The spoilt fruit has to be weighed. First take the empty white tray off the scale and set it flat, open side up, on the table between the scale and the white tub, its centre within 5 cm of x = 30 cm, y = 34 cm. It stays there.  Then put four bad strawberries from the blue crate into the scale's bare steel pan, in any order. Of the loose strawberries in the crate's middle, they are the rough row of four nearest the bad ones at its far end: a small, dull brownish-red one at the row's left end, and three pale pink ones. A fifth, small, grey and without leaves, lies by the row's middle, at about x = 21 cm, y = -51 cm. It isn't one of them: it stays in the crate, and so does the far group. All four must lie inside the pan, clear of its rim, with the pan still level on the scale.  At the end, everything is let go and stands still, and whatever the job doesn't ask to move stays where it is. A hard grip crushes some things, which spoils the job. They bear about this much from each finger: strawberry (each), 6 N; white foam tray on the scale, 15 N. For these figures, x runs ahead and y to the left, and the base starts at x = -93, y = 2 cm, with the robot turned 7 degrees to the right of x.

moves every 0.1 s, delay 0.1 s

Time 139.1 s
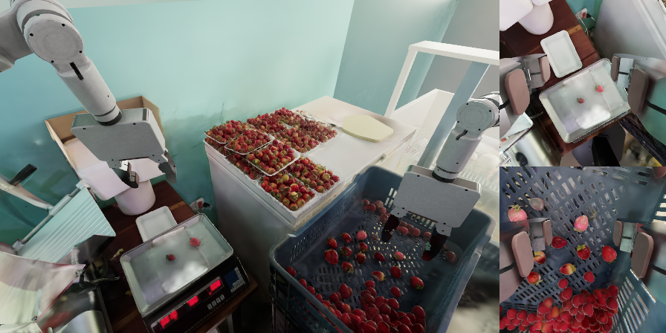C539 R626670360507600498577493437101e659528299 L429623385495593537599499514100e362544313 E500539

hold
hold
hold
hold
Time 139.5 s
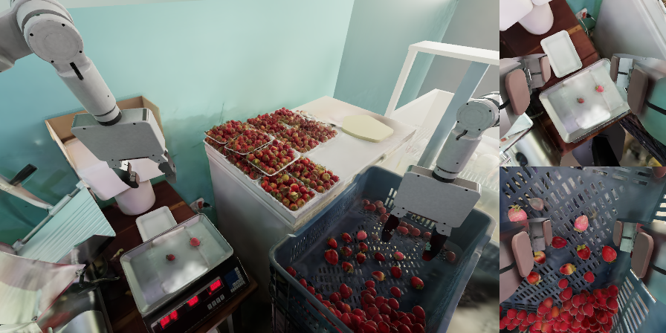C539 R626670360507600498577493437101e659528299 L429623385495593537599499514102e362544313 E500539

hold
hold
hold
hold
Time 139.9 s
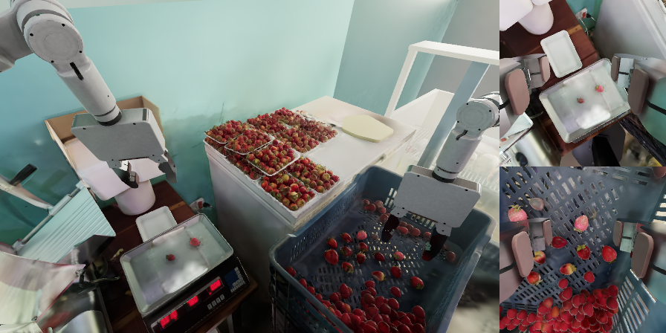C539 R626670360507600498577493437101e659528299 L429623385495593537599499514100e362544313 E500539

hold
hold
hold
hold
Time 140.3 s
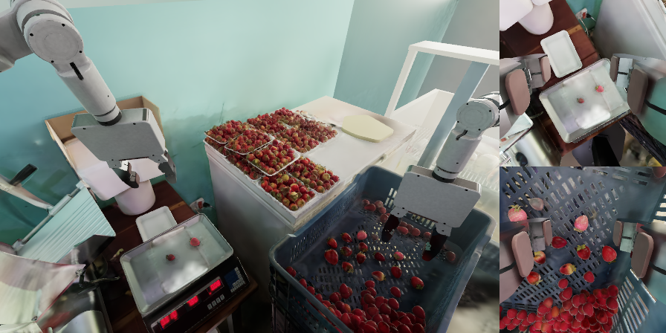C539 R626670360507600498577493437101e659528299 L429623385495593537599499514102e362544313 E500539

hold
hold
hold
hold
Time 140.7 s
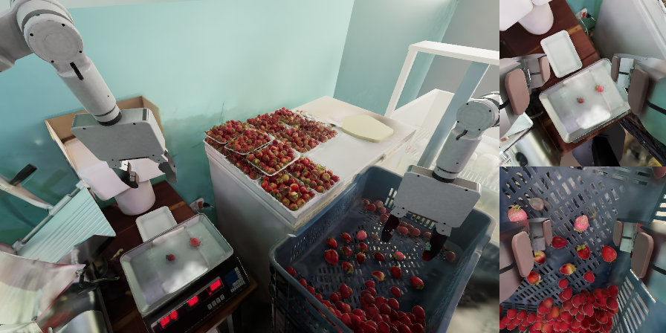C539 R626670360507600498577493437101e659528299 L429623385495593537599499514100e362544313 E500539

hold
R497504500500505500495
R493507499501509500495
R496510499500505500495
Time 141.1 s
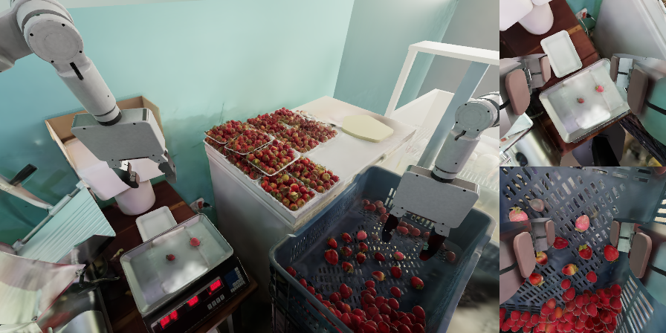C539 R624671361506600498573494432094e658529300 L429623385495593537599499514102e362544313 E500539

R500512499500501500495
R501513499500500500495
R500512499500500500495
R500508500500500500495
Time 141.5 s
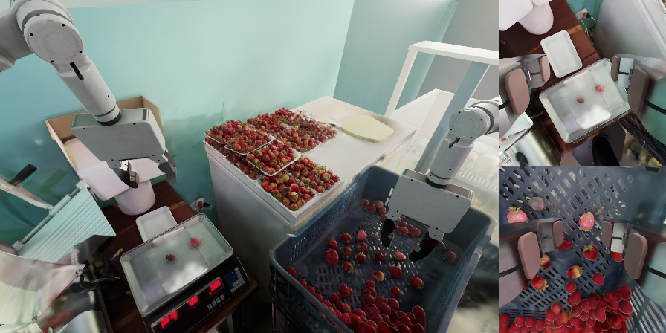C539 R623675361506600498572494431081e658530301 L429623385495593537599499514101e362544313 E500539

R501508499500500500495
R501509499500500500510
R501508499500500500495
R501505500500500500511
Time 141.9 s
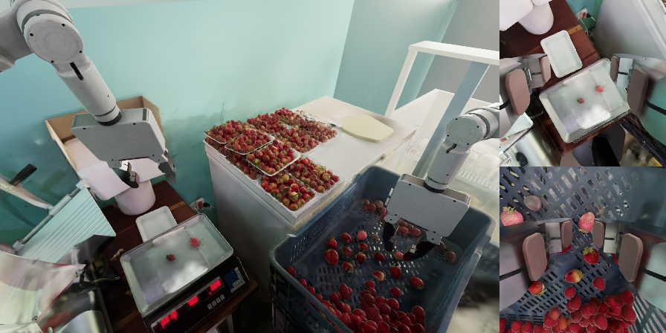C539 R623679360506600498572494431057e658532302 L429623385495593537599499514102e362544313 E500539

R500505500500500500495
R500506500500500500495
R501506499
R501505499
